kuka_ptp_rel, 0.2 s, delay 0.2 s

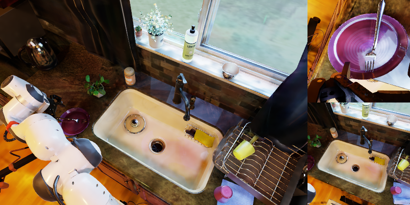R joints 77 54 -5 -54 -12 100 136, 271 701 105, 23 -19 -95, 86 50 11, 90. Camera 78 -28 1074, 46 29 -84, 54 -84 0

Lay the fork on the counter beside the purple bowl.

PTP_REL {A1 0.03, A2 -0.39, A3 0.02, A4 -0.75, A5 -0.13, A6 0.42, A7 0.22}
